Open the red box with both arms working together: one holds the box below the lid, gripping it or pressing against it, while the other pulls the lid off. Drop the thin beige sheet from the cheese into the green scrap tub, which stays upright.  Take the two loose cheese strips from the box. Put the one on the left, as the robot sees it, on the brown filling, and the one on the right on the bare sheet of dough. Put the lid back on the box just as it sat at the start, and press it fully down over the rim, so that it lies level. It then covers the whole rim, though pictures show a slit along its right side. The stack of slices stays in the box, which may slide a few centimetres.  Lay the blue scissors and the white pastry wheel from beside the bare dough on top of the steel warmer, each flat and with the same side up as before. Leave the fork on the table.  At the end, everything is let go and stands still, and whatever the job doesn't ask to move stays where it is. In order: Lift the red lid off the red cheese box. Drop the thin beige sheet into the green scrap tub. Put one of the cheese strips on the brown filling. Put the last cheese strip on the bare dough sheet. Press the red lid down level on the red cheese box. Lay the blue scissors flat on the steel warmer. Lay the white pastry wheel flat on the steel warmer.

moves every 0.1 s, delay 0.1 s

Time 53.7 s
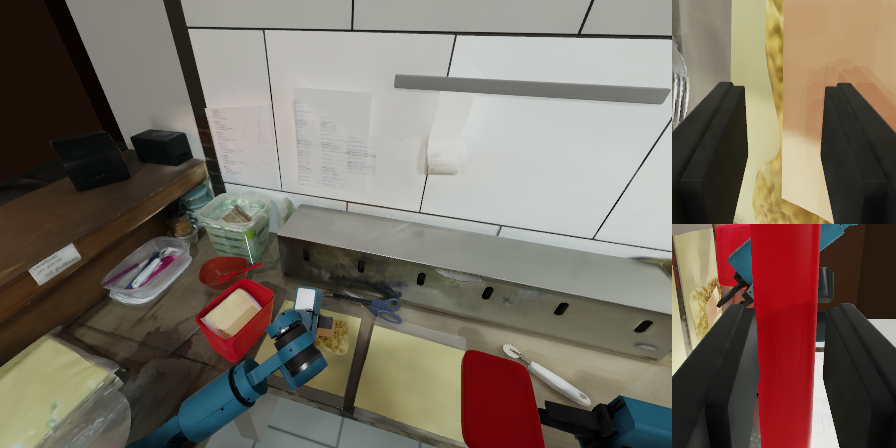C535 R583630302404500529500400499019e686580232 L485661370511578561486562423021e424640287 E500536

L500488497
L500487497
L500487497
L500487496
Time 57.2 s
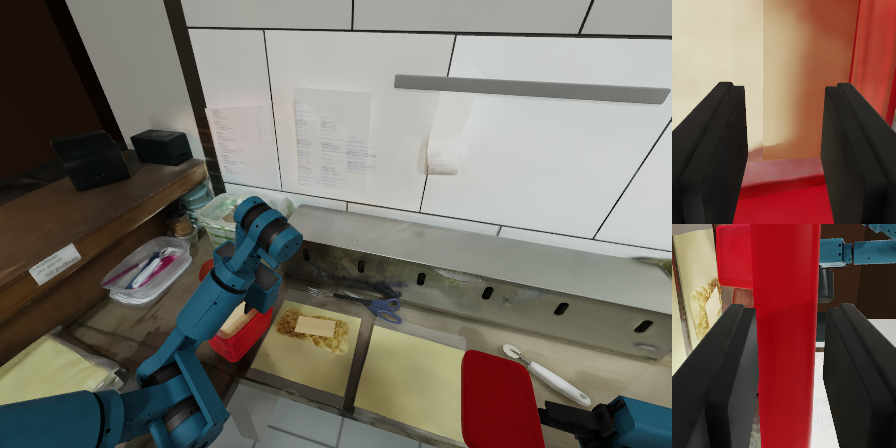C535 R583630301404500529500400499019e686580232 L444635360475595515583530452021e430617310 E500536

hold
hold
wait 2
L498505501500501500500
L496510502500502500500
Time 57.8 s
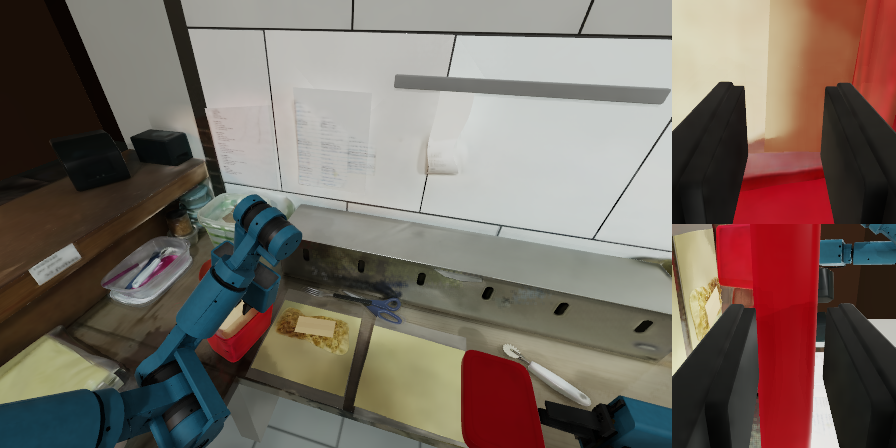C535 R583630301404500529500400499019e686580232 L443636360474596515583529453021e429617310 E500536

L495512501500502500500
L495512501500503500500e478505504
L496511501e475503506
L493510502500502501500
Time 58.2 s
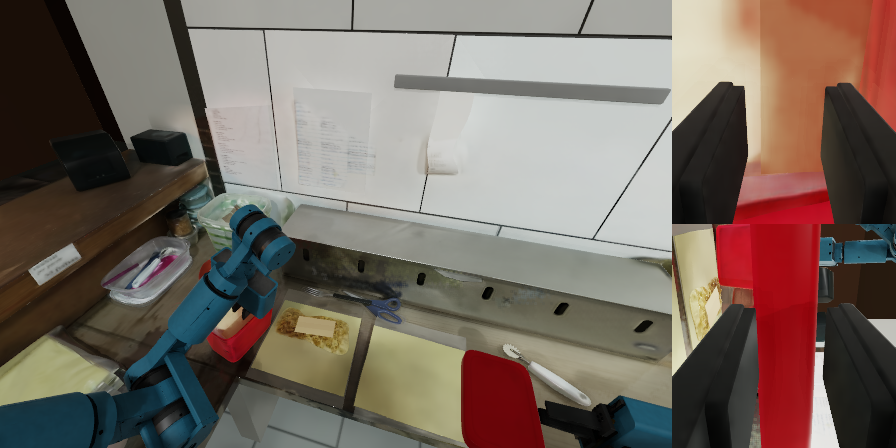C535 R583630301404500529500400499019e686580232 L442641360475596515582529450021e424619310 E500536

L495511502
L496512502
L496512501e483502503
L496512501e480501504
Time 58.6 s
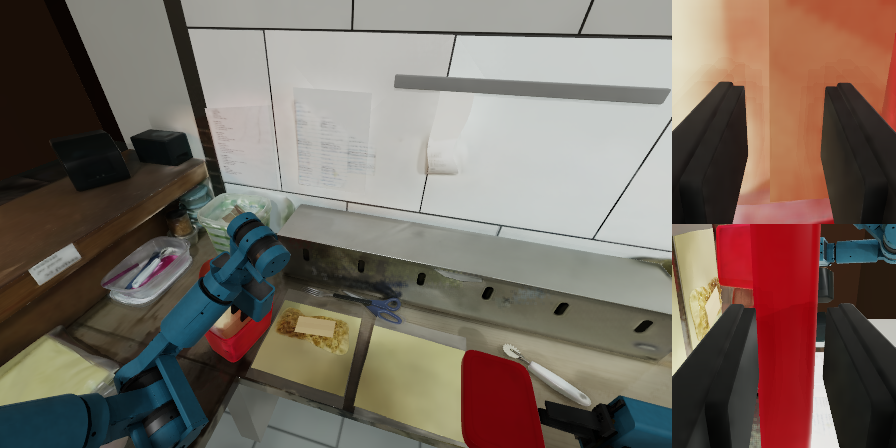C535 R583630301404500529500400499019e686580232 L440645361476596516581529449021e419621310 E500536

L495510502
L497509502
L498507501
L498505500e489498504
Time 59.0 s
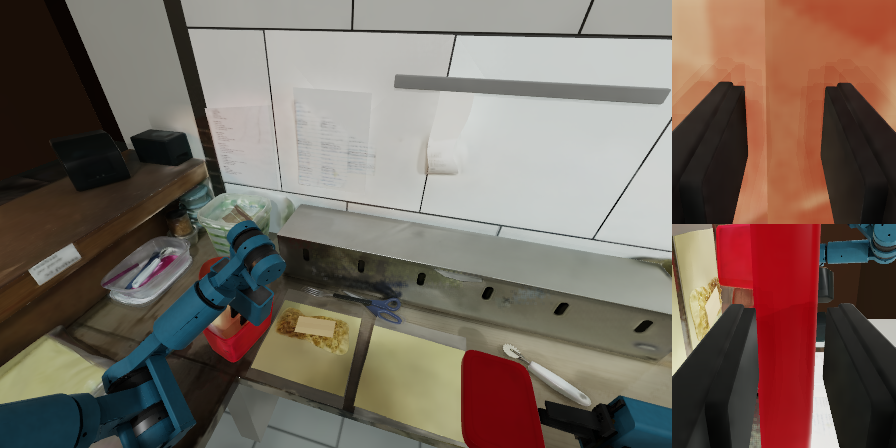C535 R583630301404500529500400499019e686580232 L439649362476596516581529449021e414622311 E500536

L499502500500500500479e490497505
L498500501500500501479
L500500500500500500492
L500500500500500500493
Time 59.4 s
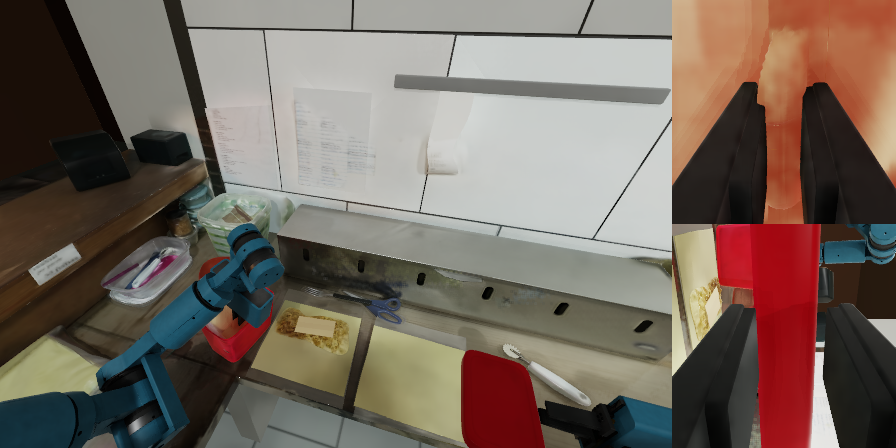C535 R583630301404500529500400499019e686580232 L439650362475596516581529449008e411621312 E500536

L500500500500500500493
L500500500500500500493
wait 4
L500498500
L500497500
L501492499
L502488499e496490508
L503486500e494488510
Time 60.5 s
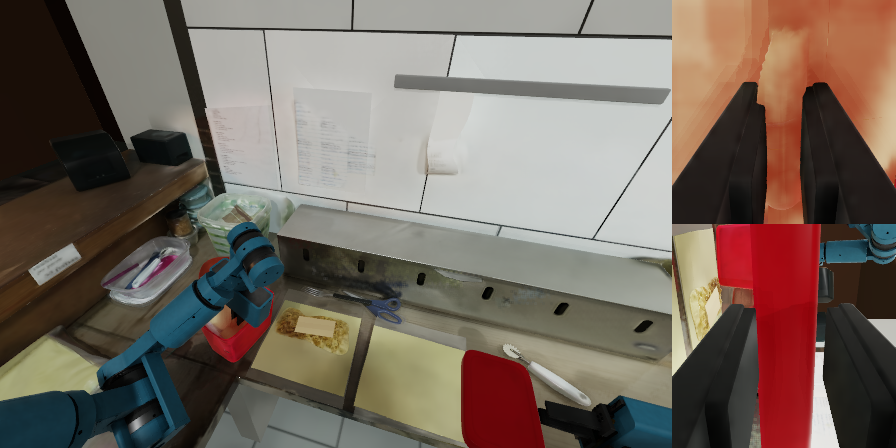C535 R583630301404500529500400499019e686580232 L439649362475596515581529449008e411621312 E500536

L501486501
L501492500
L500492501
L501489501e495489509
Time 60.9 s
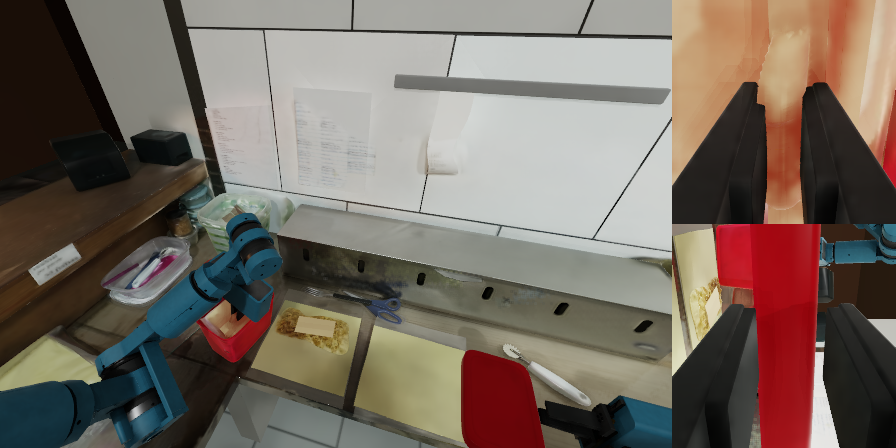C535 R583630301404500529500400499019e686580232 L439644362475596515581529449008e411617315 E500536

L502487501e493487510
L500486502
L500486502500499499493
L501486501
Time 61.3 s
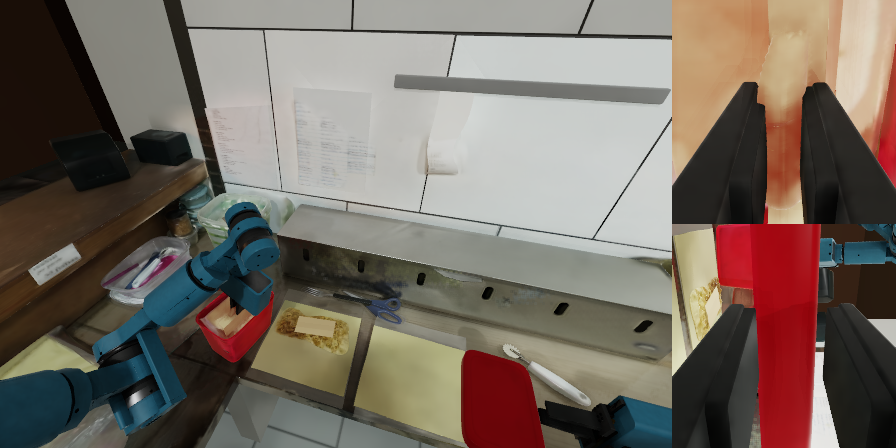C535 R583630301404500529500400499019e686580232 L440639362475596515581529449008e410612319 E500536

L501487501e495486509
L501487501e492484510
L500486502
L502487502
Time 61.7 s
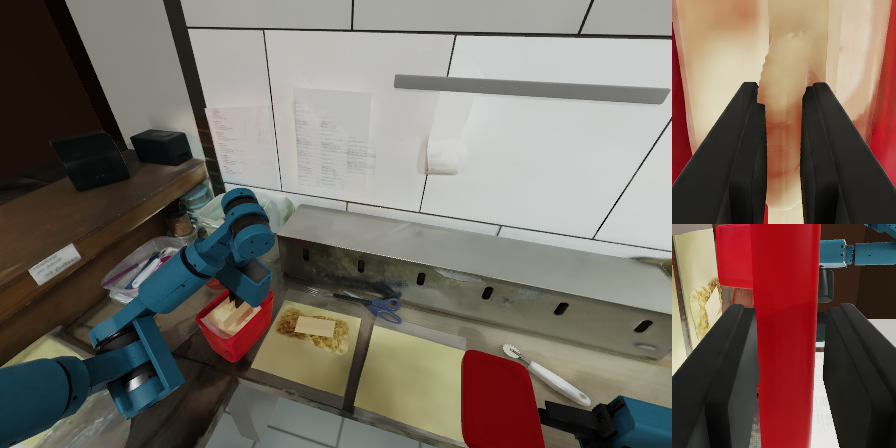C535 R583630301404500529500400499019e686580232 L440633362476596515582528450008e409607322 E500536

L503487502501504500493
L504487501501508500493e491485509
L505488500502511502493e488484509
L503487502503514503493
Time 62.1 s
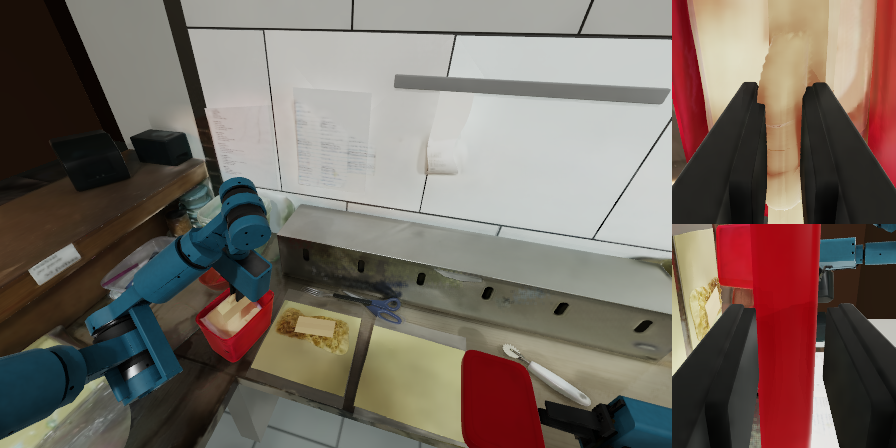C535 R583630301404500529500400499019e686580232 L442628363477596518577529443008e408602324 E500536

L505487501503515503493
L506488501503514503493
L507489501503514503493
L506488500503515503493
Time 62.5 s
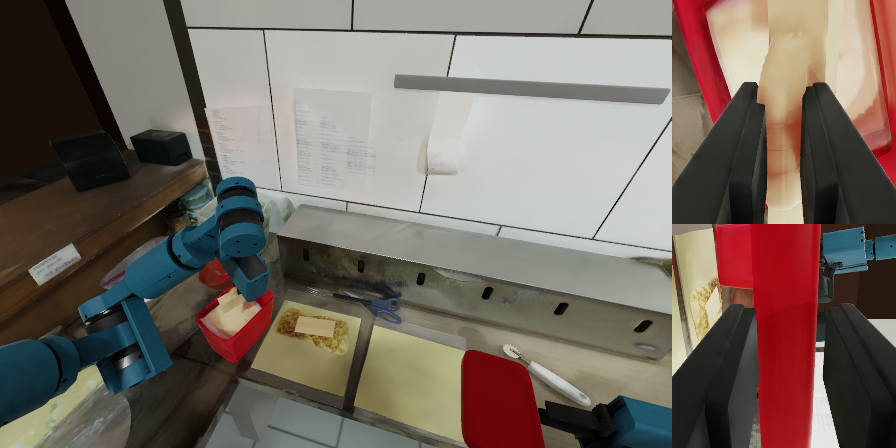C535 R583630301404500529500400499019e686580232 L444622363478594527561535429008e406598327 E500536

L503493500501508502493
L501498501
hold
hold
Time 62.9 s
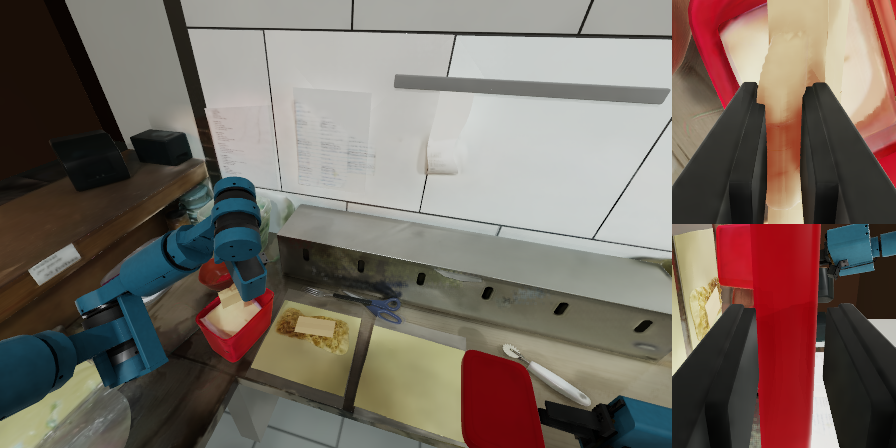C535 R583630301404500529500400499019e686580232 L445620363478593531553538424008e405596328 E500536

hold
L501500499500502500493e500502499
L507502498500505500493e504505498
L514504498499509499493e509509495
L519505496499514499493e514514493
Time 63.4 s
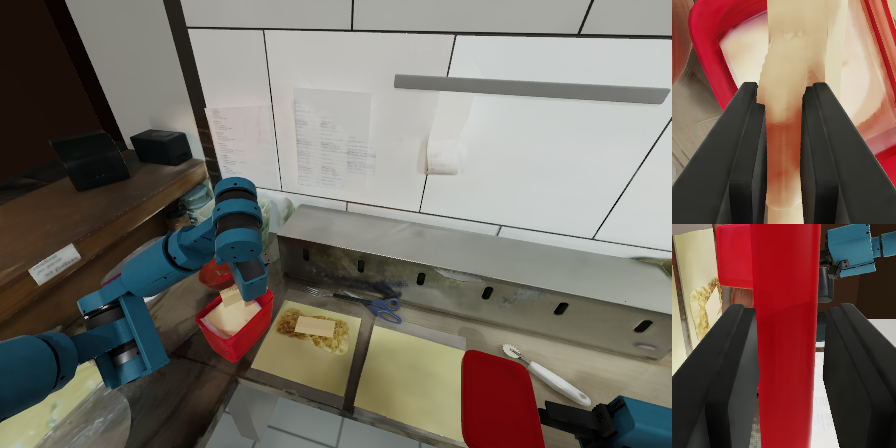C535 R583630301404500529500400499019e686580232 L447620363480593532548538421008e407597327 E500536

L523505494499517499493e517517490
L527505493499519499493e520518488
L528505493500520498493e521519487
L527504492500521498493e521520485
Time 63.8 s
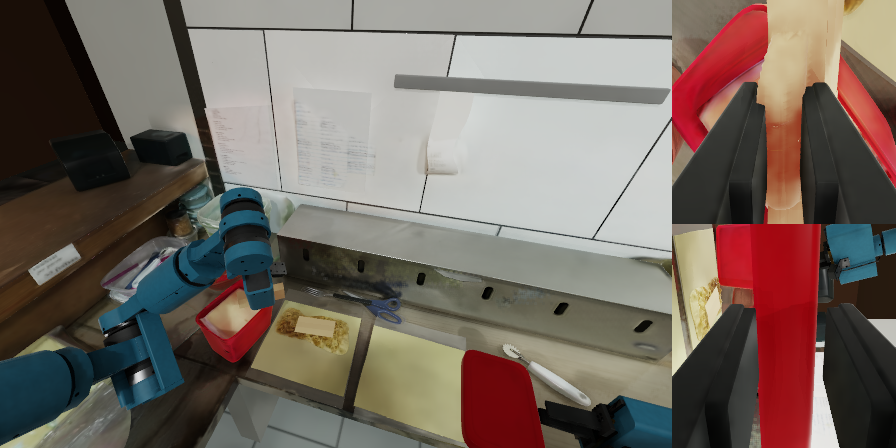C535 R583630301404500529500400499019e686580232 L458622361490593535525537410008e414604323 E500536

L526503491500520499493e522519484
L525503491501519499493e522517484
L522502491501517499493e520516484
L518501492501514499493e518513485
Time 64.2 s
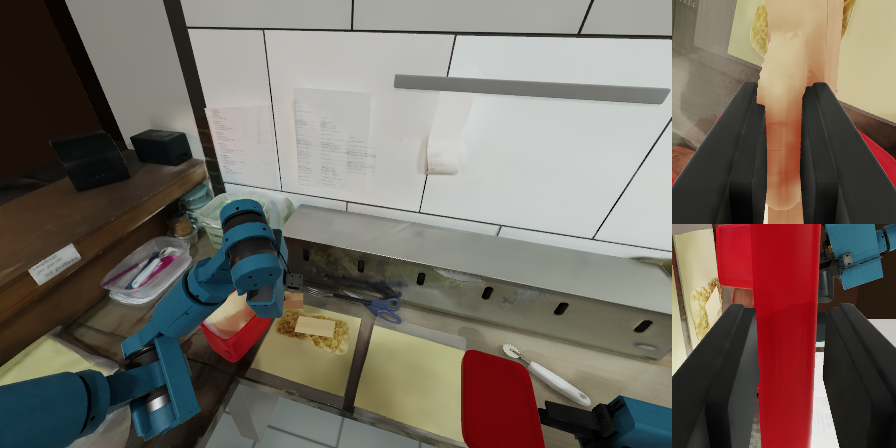C535 R583630301404500529500400499019e686580232 L468623357502593537497537407008e423611316 E500536

L514500494501512499493e514511487
L510500495501509499493e510508490
L506500497501505499493e506505494
L502500499e502502498
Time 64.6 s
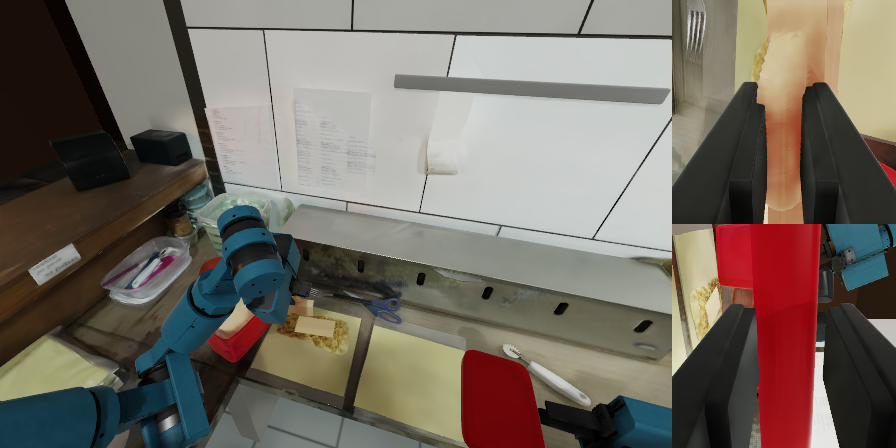C535 R583630301404500529500400499019e686580232 L474623355509592538483539409008e428615312 E500536

hold
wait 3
L503504499500502500493e500503498
L511513496501508499493e498511492
L521524492502515499493e495520485
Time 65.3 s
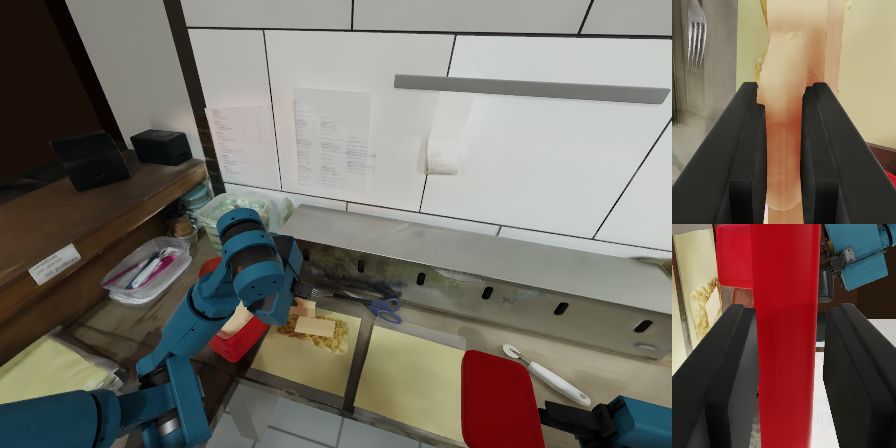C535 R583630301404500529500400499019e686580232 L476624355512592538480540411008e429618310 E500536

L529533486503521499493e494528478
L535538478504525497493e492533471
L539540471505527496493e490535466
L540539465506528496493e490534463
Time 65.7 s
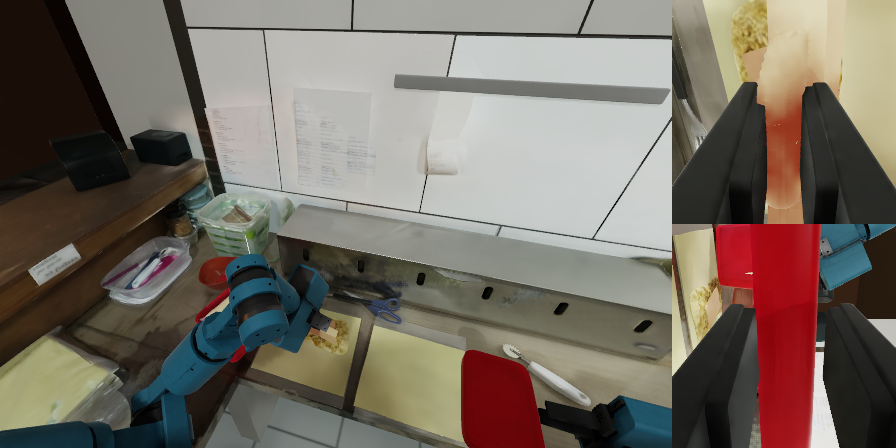C535 R583630302404500529500400499019e686580232 L490638348528588537452547425008e426629300 E500536

L539534460507527495493e491532461
L536527458507524495493e492528462
L531521461506521495493e494522466
L523514469504515496493e494516474
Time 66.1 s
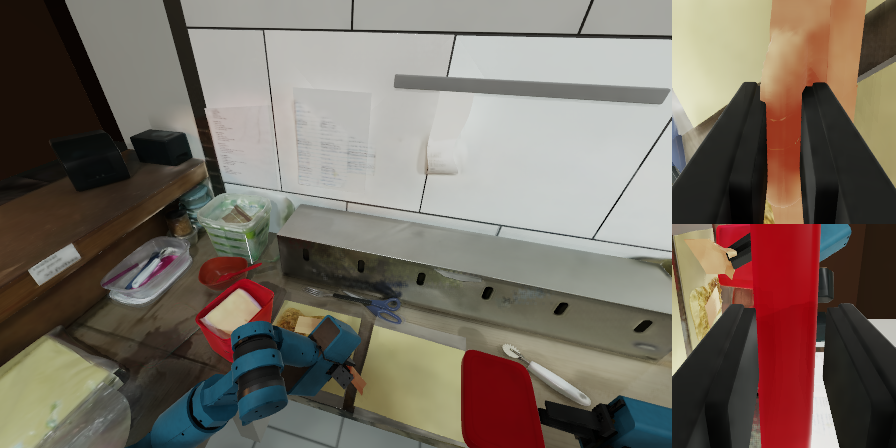C535 R583630302404500529500400499019e686580232 L507651331549581531432558455008e422642285 E500536

L512508480502508497493e496509484
L504503493501503499493e498504494
hold
hold
